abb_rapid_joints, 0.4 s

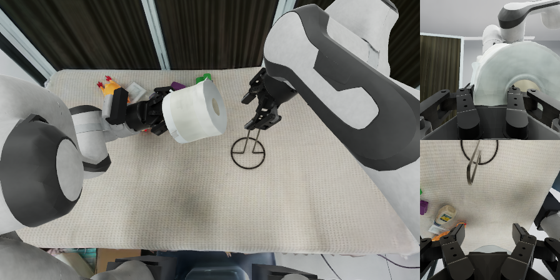R joints -4 -15 14 -131 34 112 34, 437 -61 337, -9 46 -89, -99 -11 4, 67. L joints -9 16 26 -141 -95 57 107, 446 105 351, 9 -90 42, -99 -10 0, 32. Camera 123 5 866, 40 4 -91, 7 -100 -2
T_ROB_R: MoveAbsJ [-4.0,-15.4,14.2,-131.2,34.1,111.9,34.4], vmax, fine, tool0;
T_ROB_R: g_MoveTo 67.0;
T_ROB_L: MoveAbsJ [-9.3,16.0,26.3,-141.0,-95.3,56.9,106.9], vmax, fine, tool0;
T_ROB_L: g_MoveTo 32.0;

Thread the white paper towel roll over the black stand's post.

T_ROB_R: MoveAbsJ [-1.3,-20.3,6.7,-137.6,56.1,104.5,22.0], vmax, fine, tool0;
T_ROB_R: g_MoveTo 67.1;
T_ROB_L: g_MoveTo 0.2;
